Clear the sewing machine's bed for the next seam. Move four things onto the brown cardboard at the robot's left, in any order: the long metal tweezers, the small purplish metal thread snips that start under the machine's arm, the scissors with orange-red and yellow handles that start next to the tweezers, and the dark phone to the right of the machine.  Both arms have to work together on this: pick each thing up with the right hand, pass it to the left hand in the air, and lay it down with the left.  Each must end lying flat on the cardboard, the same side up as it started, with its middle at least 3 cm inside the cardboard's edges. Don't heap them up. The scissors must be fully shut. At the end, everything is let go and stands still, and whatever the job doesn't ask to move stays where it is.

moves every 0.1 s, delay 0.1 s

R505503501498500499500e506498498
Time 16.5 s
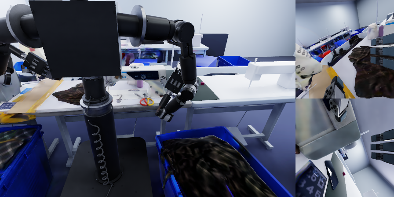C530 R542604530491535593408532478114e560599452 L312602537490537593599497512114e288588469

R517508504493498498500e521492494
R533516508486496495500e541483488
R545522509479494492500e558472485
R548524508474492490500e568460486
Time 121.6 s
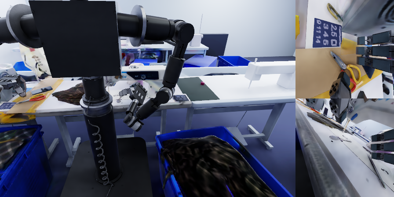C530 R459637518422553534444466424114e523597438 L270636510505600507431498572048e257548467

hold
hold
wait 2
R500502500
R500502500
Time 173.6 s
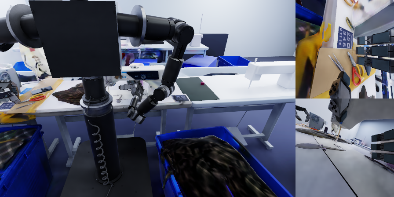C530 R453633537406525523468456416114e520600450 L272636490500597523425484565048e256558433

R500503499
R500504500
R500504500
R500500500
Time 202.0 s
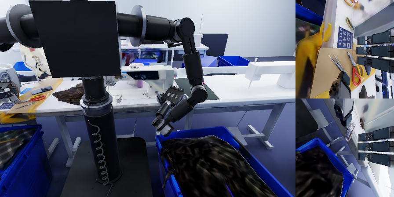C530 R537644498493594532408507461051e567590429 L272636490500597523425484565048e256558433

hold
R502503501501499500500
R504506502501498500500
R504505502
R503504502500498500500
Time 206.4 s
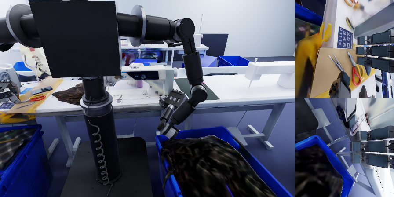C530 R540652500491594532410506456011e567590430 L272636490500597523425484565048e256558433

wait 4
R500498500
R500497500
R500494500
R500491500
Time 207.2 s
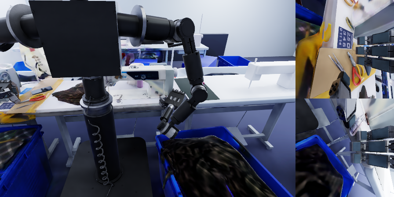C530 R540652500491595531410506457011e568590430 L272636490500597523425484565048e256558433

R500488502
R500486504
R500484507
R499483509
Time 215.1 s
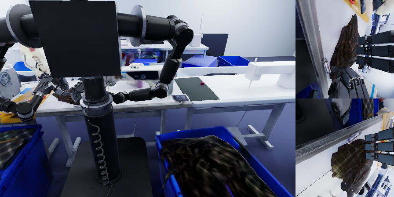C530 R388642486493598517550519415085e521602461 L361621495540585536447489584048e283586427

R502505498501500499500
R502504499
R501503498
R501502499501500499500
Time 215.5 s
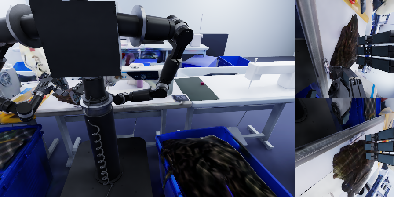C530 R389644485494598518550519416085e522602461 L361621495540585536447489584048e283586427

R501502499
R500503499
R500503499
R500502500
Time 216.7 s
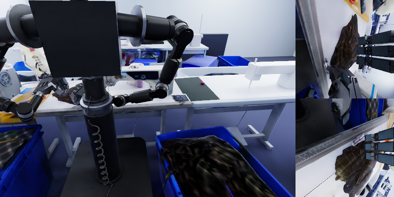C530 R390647485495598519550519416085e521602460 L361621495540585536447489584048e283586427

R500502500e499499494
R501502501
hold
hold
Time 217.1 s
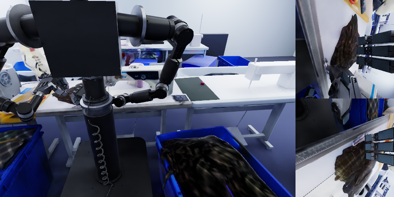C530 R390648485494598521551520417085e521602459 L361621495540585536447489584048e283586427

hold
R500501499
R500502500
R500502500
R500502500
R500503500
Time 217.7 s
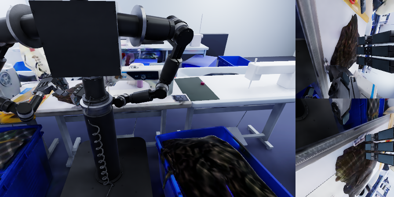C530 R390649485495598520551520416085e521602459 L361621495540585536447489584048e283586427

hold
R500501499
R500502500
R500503500
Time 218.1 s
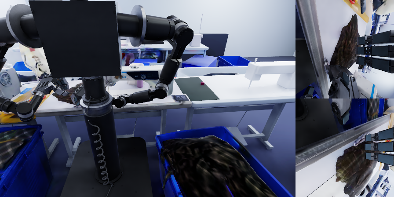C530 R390649485494598520551520416085e521601459 L361621495540585536447489584048e283586427

R500503500
R500503500
hold
R500502499
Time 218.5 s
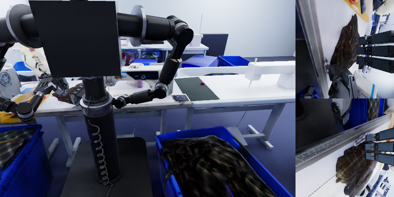C530 R390650485494598520551520416085e520601459 L361621495540585536447489584048e283586427

R500503499
R500503500
R500502500
R500502499
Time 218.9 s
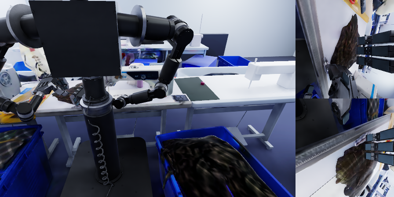C530 R390650485494598520551521416085e520601459 L361621495540585536447489584048e283586427

R500502500
hold
hold
hold
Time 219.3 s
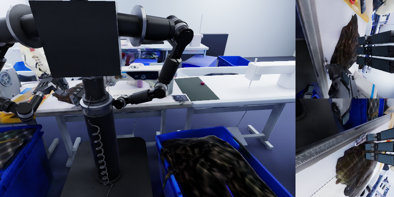C530 R389650485494598520551521416086e519601459 L361621495540585536447489584048e283586427

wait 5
R500500498
R501499497500501500500
R503499495500502500500
R504499493500503500500
R506500494499503500500
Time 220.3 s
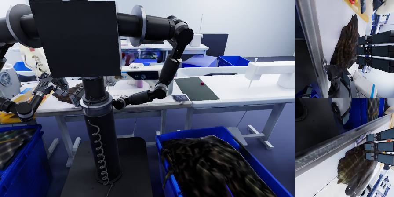C530 R390650483494598521549521415086e520601457 L361621495540585536447489584048e283586427

R508500495499503500500
R507500497
R507500498
R508500500500502500500
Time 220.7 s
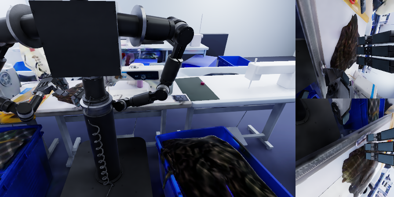C530 R393650481495598520547520414086e522601452 L361621495540585536447489584048e283586427

R508501500
R506500500
R506500500
R506501500500501500500
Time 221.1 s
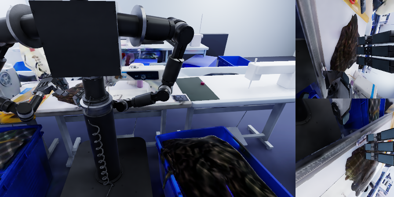C530 R396650481495598520546520413086e524601451 L361621495540585536447489584048e283586427

R503500500
R503500500
R504500501500501500500
R504500501
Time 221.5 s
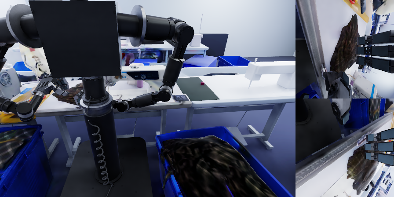C530 R398650481496598520545520413086e526601450 L361621495540585536447489584048e283586427

R504500500
R504500500
R503500500
R502500500500501500500
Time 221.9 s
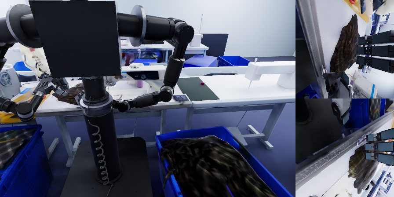C530 R399650481496598520544520413086e527601449 L361621495540585536447489584048e283586427

R503501501
R502500500
R502500500
R503500500
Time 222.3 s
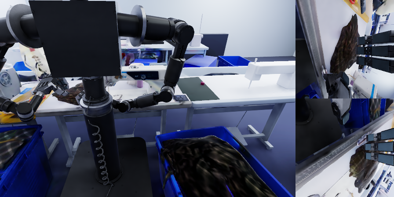C530 R400650481496598521543520412086e528601449 L361621495540585536447489584048e283586427

R503500501
R503500501500501500500
R503500500
R502501500
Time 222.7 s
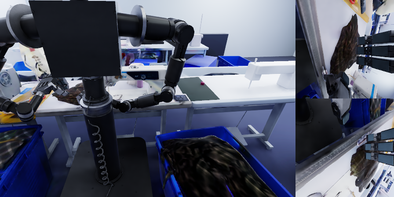C530 R401650481496598521543520412086e529601448 L361621495540585536447489584048e283586427

R502500500
hold
hold
hold
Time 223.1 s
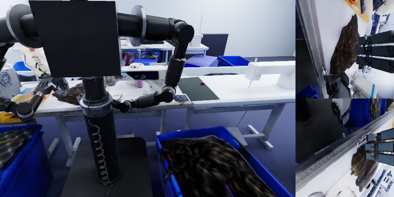C530 R402650481496598521543520412086e530601448 L361621495540585536447489584048e283586427

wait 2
R504501500500501500500
R508502501
R511501501500502499500
R514500501
R514500500499502499500
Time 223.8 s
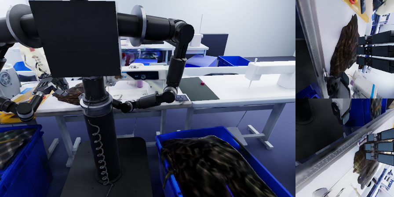C530 R405650481497598521541520411086e532601446 L361621495540585536447489584048e283586427

R511500501
R511500501
R513500501500502499500
R515501501
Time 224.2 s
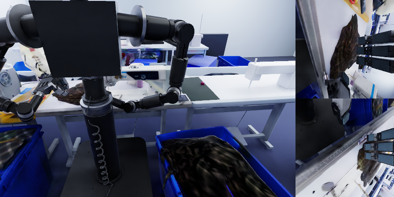C530 R410650482498598520539519410086e537601444 L361621495540585536447489584048e283586427

R515500500499502500500
R515500501
R508500501500501499500
R508500501499502499500
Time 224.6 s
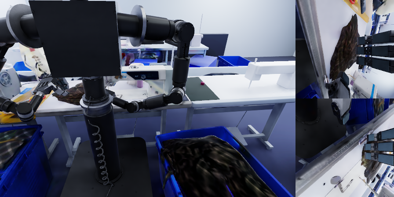C530 R416650482499598520537519409086e541600442 L361621495540585536447489584048e283586427

R512500500499503499500
R514500501499503500500
R515500501498502500500
R515499501498502499500
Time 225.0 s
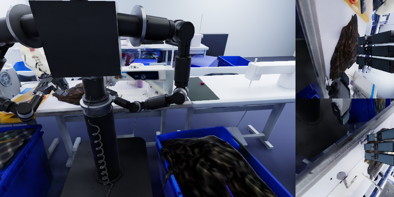C530 R421650483501598518534517407086e544599439 L361621495540585536447489584048e283586427

R512500501499502499500
R512500500499503500500
R514499501498504500500
R514499501497504500500
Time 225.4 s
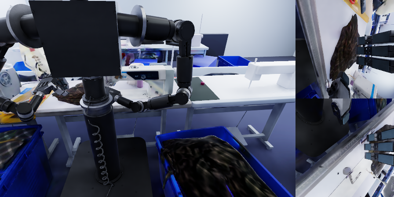C530 R427650483502599516530514406086e548598436 L361621495540585536447489584048e283586427

R514500501497504500500
R514499501498504500500
R510499500498503499500
R510499500498503499500
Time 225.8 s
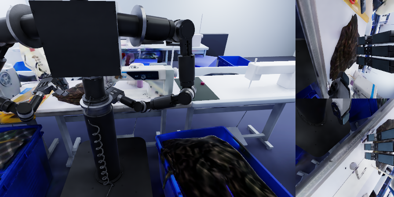C530 R432649484503599512524511404086e551595432 L361621495540585536447489584048e283586427

R513499501498504500500
R514499501498504500500
R514499501497504500500
R514499500497504500500
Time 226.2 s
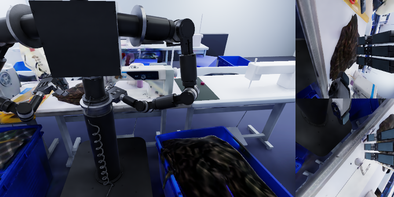C530 R438649484504600509519508402086e553593429 L361621495540585536447489584048e283586427

R510499500499503500500
R509499500499504500500
R511499501498505500500
R512499500498505500500
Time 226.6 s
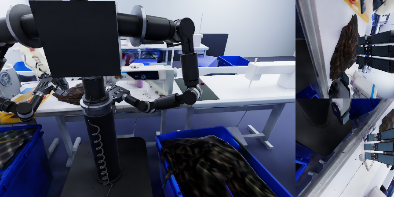C530 R443648484505600506513505401086e555591425 L361621495540585536447489584048e283586427

R511499499499504499500
R509500500499504499500
R508500500498504500500
R507499500499503500500
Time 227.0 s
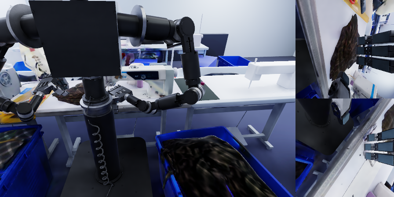C530 R447648484506600503507503400086e556588421 L361621495540585536447489584048e283586427

R507499500499503500500
R507500500
R506500500499502500500
R505499500499502500500
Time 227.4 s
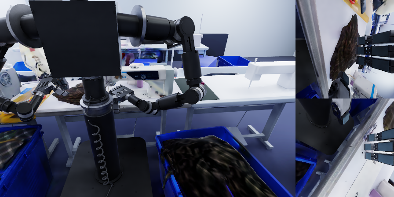C530 R450648484506600501503501400086e556587419 L361621495540585536447489584048e283586427

R504499500499502500500
R504500500500502500500
R504500501500502500500
R504500500
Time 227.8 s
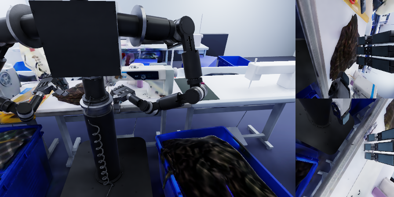C530 R452648484506600501500501400086e556585417 L361621495540585536447489584048e283586427

R503499500499502500500
R503499500
R503500500
R502500500
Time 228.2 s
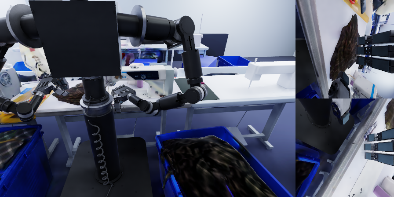C530 R453648484506600499498500400086e556585416 L361621495540585536447489584048e283586427

R502500501500501500500
R503500501
R502499500500502500500
R502499500
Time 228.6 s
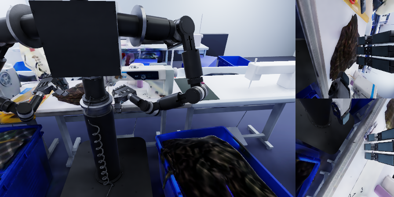C530 R454648484506600499497500400086e557584416 L361621495540585536447489584048e283586427

R502499500
R503500500499501500500
R503500500
R502500500
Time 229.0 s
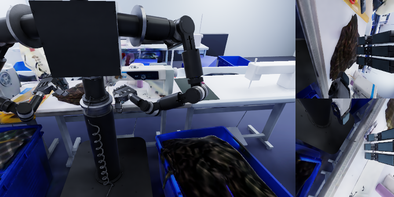C530 R455648484506600499495499400086e556583415 L361621495540585536447489584048e283586427

hold
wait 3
R500495500499501499500
R499490500498502498500
R493492500497502498500
